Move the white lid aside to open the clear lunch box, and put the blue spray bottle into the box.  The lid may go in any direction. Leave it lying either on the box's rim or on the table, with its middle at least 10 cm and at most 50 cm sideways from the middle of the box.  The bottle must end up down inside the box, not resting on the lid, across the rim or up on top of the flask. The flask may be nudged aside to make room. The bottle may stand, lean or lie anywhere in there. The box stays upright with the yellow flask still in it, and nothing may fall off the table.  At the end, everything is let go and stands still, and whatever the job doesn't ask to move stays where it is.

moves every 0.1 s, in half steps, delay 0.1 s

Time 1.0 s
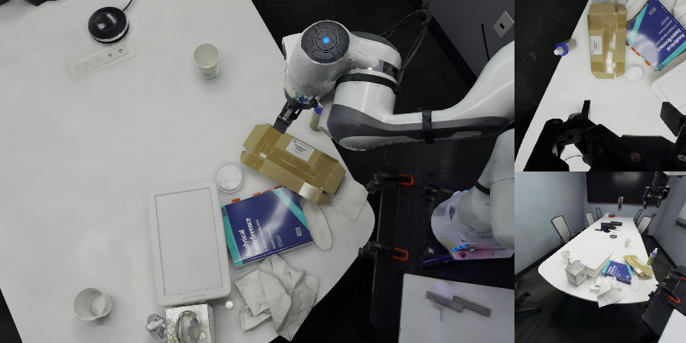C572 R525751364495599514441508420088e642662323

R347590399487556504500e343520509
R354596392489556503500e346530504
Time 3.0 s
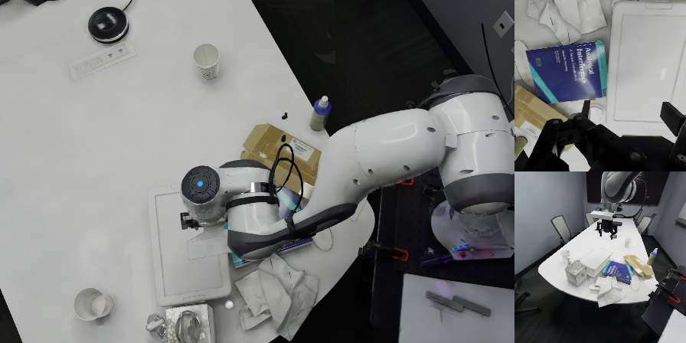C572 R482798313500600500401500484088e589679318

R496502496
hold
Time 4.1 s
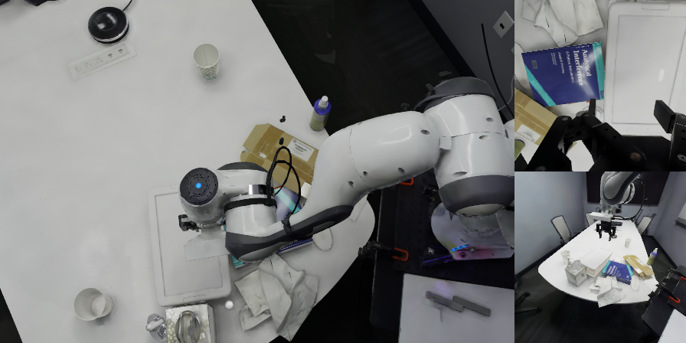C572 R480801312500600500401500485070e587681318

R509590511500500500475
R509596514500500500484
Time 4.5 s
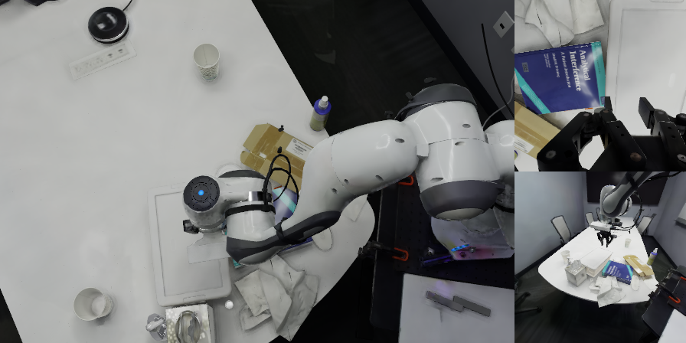C572 R480814313500600500401500485040e582686318

R509574511
R509584511
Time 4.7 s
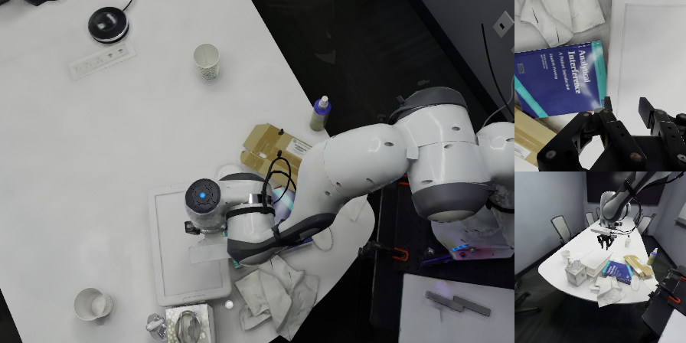C572 R480820313500600500401500485040e579689318

R509568511
R507568510
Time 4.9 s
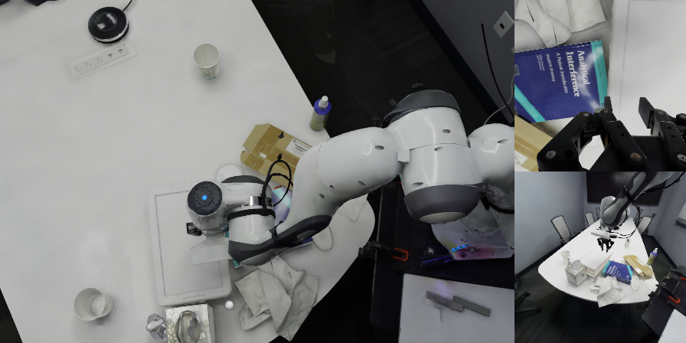C572 R481826314500600500401500485040e577691318

R504562510
R502556507
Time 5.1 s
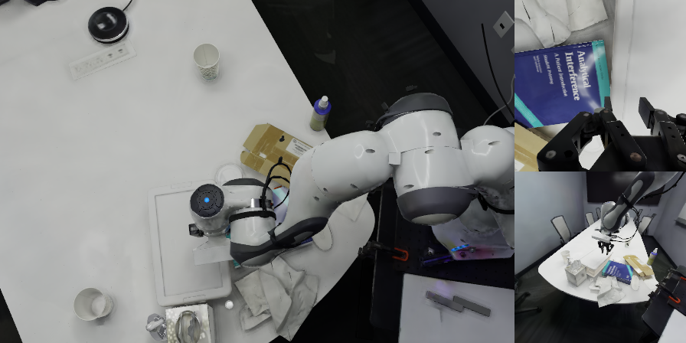C572 R482831314500600500401500486040e575694318

R499552507
R497534506
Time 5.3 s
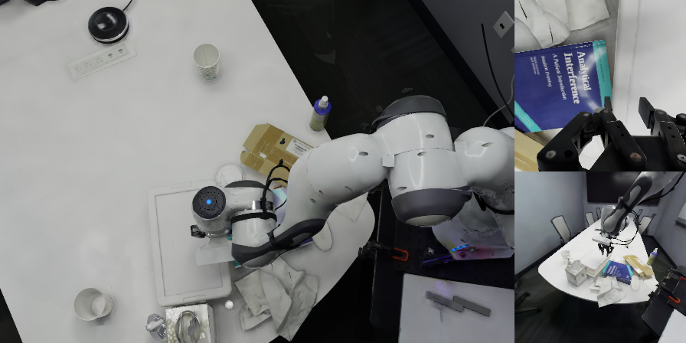C572 R482836314500600500401500486040e573696318

R496528507
R496524507
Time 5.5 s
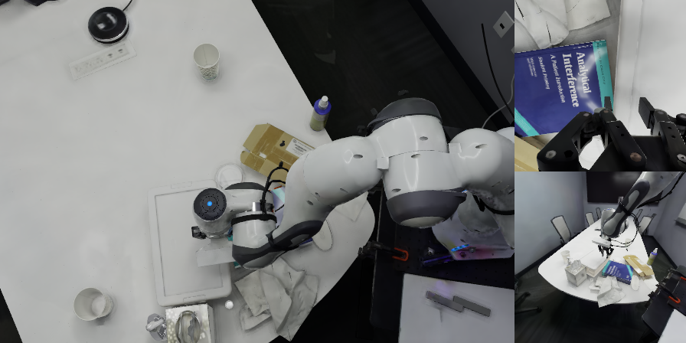C572 R482839314500600500401500486040e572698318

R496522507
R499520507
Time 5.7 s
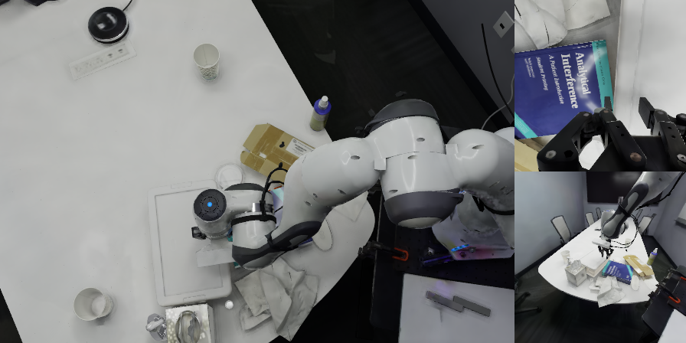C572 R482840314500600500401500486040e571699318

R499520507
R499520507
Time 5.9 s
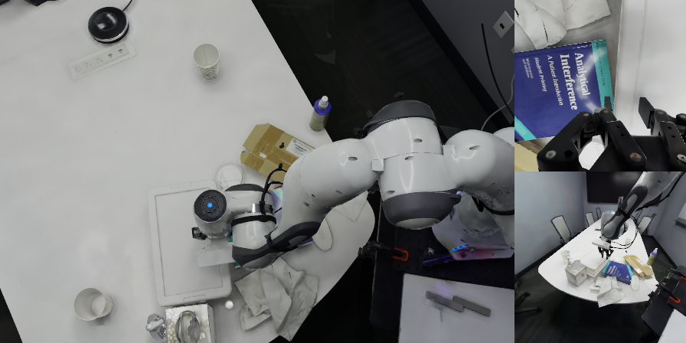C572 R482842314500600500401500486040e571700318

R497520506
R497518506
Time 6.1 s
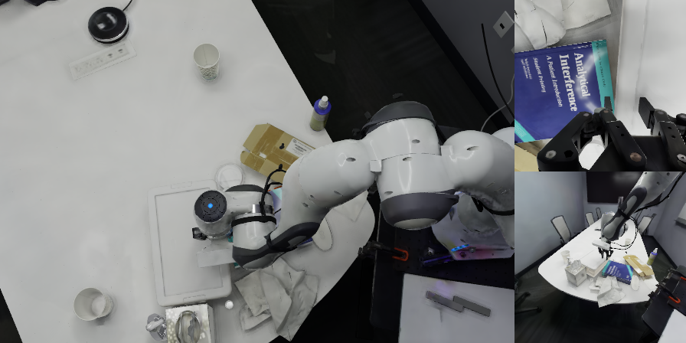C572 R482843314500600500401500486040e570700318

R497514506
R500512506
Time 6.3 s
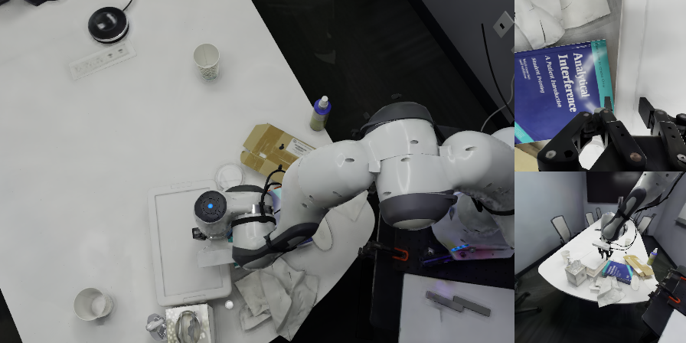C572 R482844314500600500401500486040e570701318

R500512506
R500512506
R500512506
R500512506
R501510504
R501510504
R501510504
R501510504
R501510504
R501510504
R501510504
R501510504
R501502504500498500460
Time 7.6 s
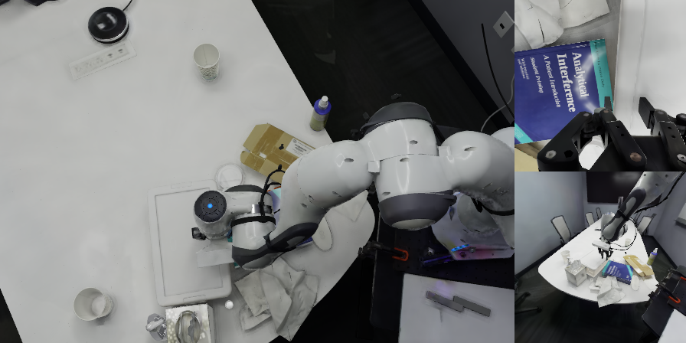C572 R481844314500600500401500486040e570701318

R501492504500498500460
R504494504500498497462
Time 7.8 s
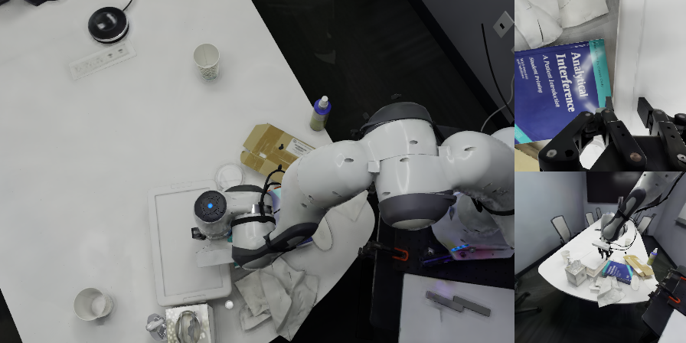C572 R481844314499600500401499486033e570701318

R507496504500498497472
R509496503500498497474
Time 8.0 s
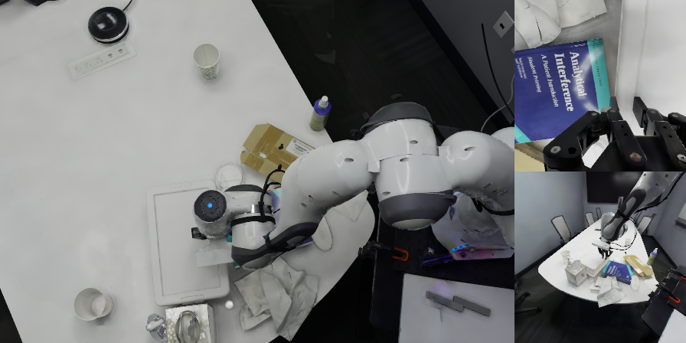C572 R481843314499600500401499486026e570701318

R510496504500498497474
R510492504500498497474
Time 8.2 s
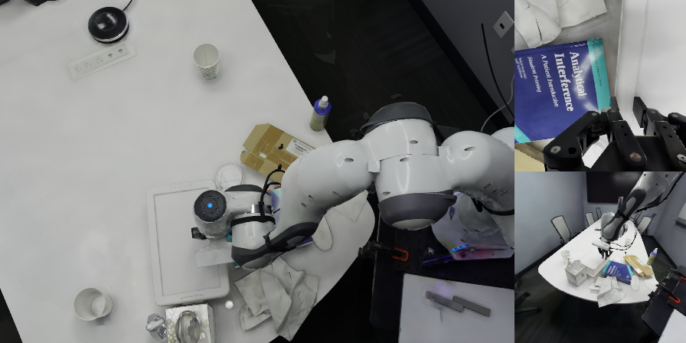C572 R481843314499600500401499486026e570701318

R510486504
R510474504
R510462504
R510450504
R509436503
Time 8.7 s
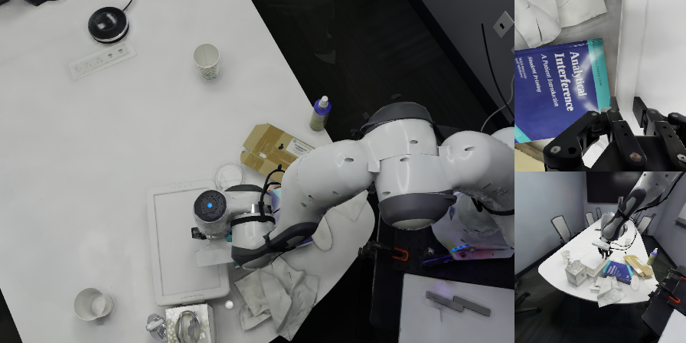C572 R481843314499600500401499486026e570701318

R507426513
R507422521
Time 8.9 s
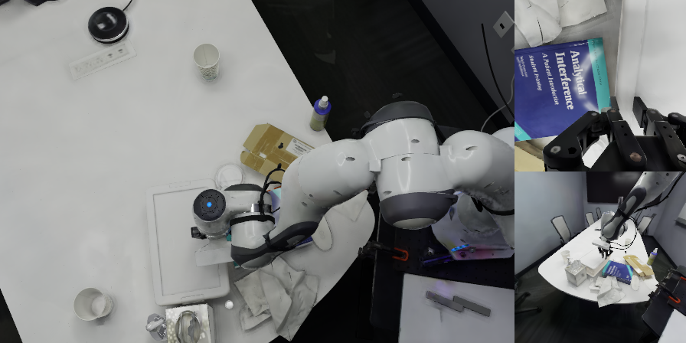C572 R480842315499600500401499485026e570700318

R503434548
R502448572
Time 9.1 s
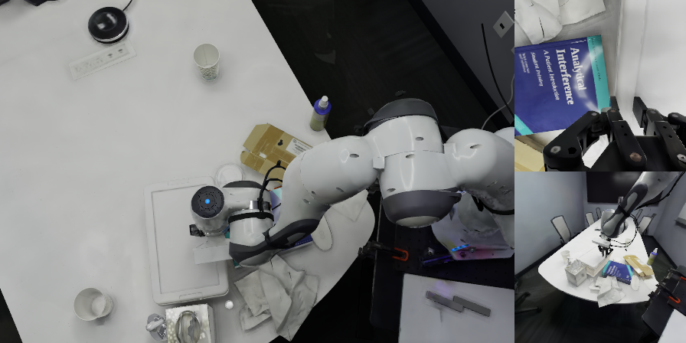C572 R480839316499600500401499485026e571699319

R504460571
R498468576
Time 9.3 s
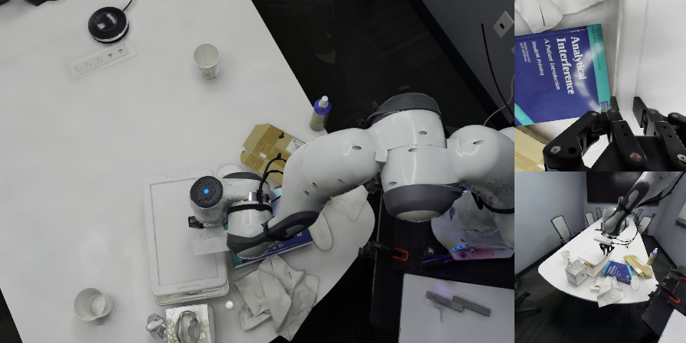C572 R479837322499600500401499486026e572698321

R495470576
R491472572
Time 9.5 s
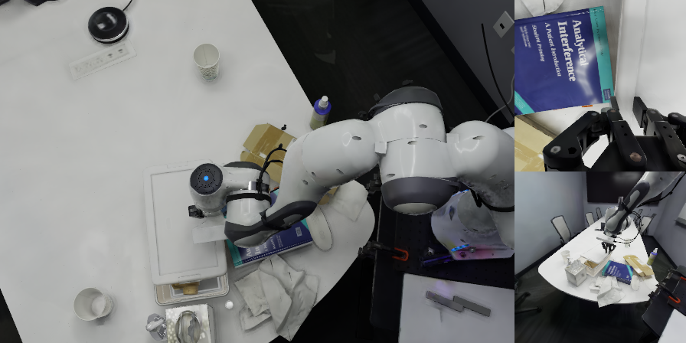C572 R479836329499600500401499486026e572698324

R487482577
R484494579
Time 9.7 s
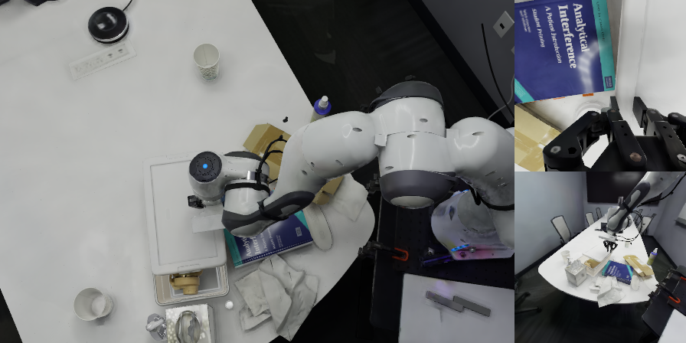C572 R478836335499600500401499486026e572698327

R487496554
R488512533
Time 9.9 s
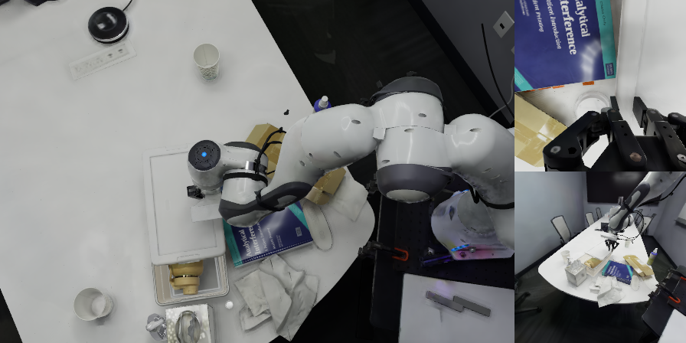C572 R478836342499600500401499486026e572699329

R490524513
R491524497
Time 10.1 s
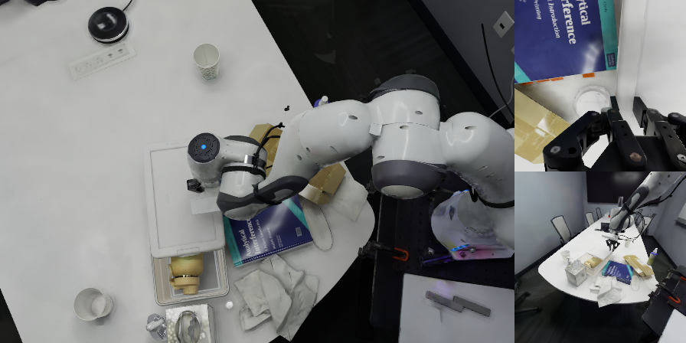C572 R477838345499600500401499486026e571701331

R491520494
R489506494
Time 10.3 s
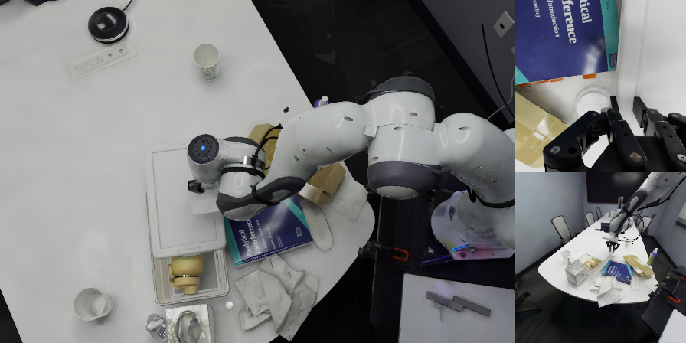C572 R478841346500600500401500486026e570703331

R491496494
R494494494500500500540
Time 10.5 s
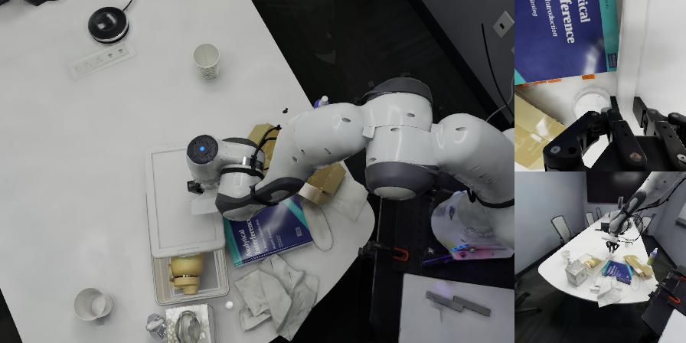C572 R477842346500600500401500485026e569704331

R494494494500500500540
R494494494500500500540
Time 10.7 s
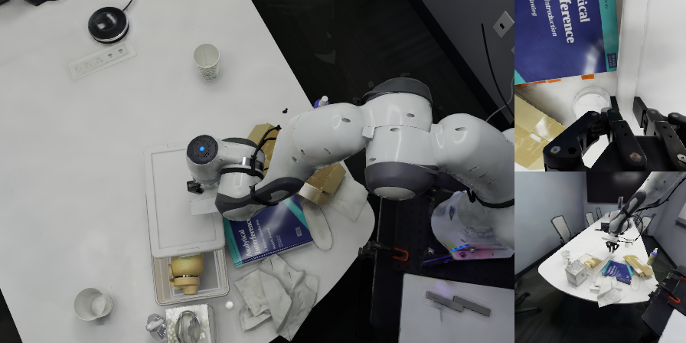C572 R477842346500600500401500485027e569705331

R494492494500500500540
R494476494500500500539
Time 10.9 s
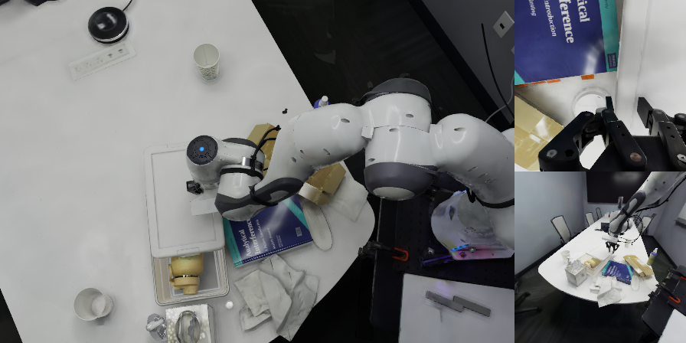C572 R477843346500600500401500485042e569705331

R497462494500500500530
R501440496500500500521
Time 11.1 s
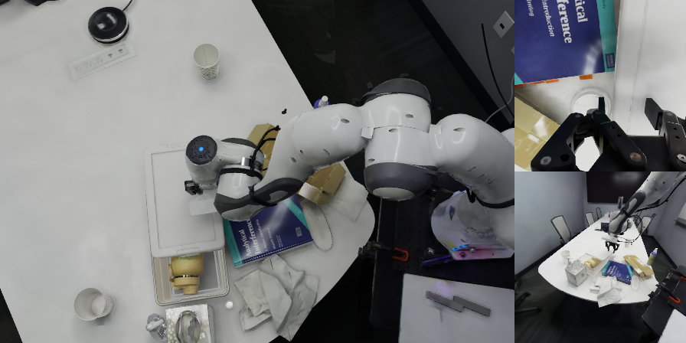C572 R476842345500600500401500485059e569705331

R508420497500500497512
R513404498
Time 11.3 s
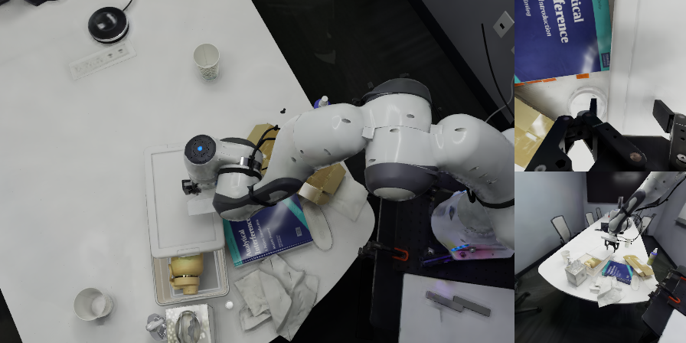C572 R475840345499600500401499485075e569704331

R517396497
R520420497
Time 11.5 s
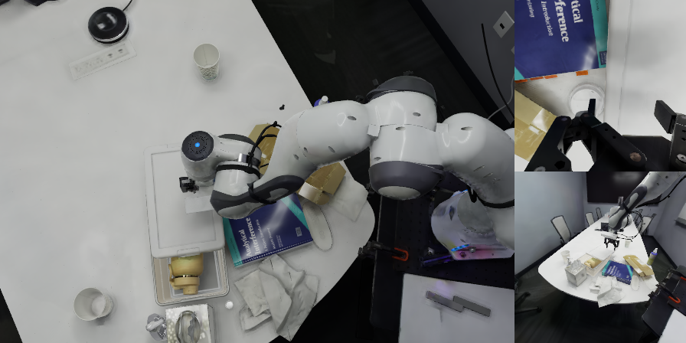C572 R474834345499600500401499485076e571701331

R524446495
R528472494
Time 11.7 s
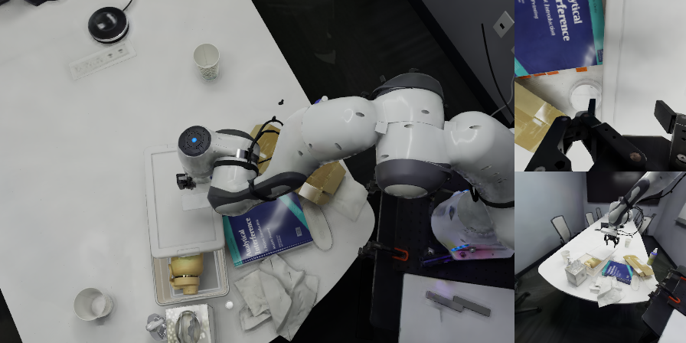C572 R473829346499600500401499485076e572699330

R528486494
R530490495
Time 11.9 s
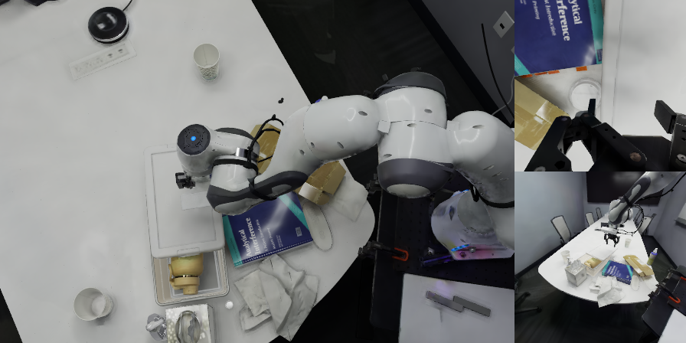C572 R473827346499600500401499485076e573698330

R527488495
R523486497
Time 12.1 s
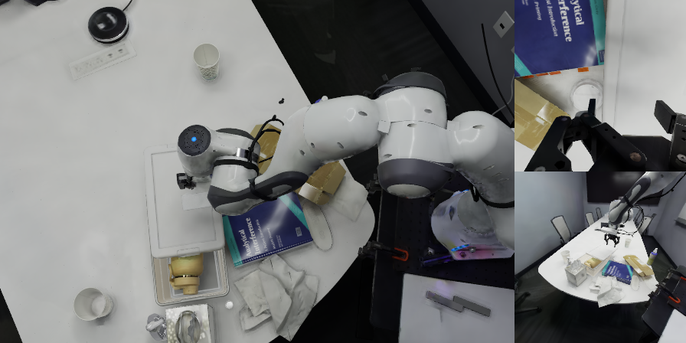C572 R474828345499600500401499485076e573698330

R517484497
R511488500
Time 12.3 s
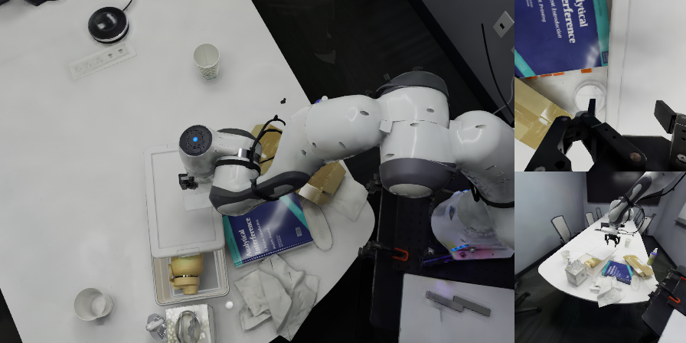C572 R475827345500600500401500485076e574697330

R506494500
hold
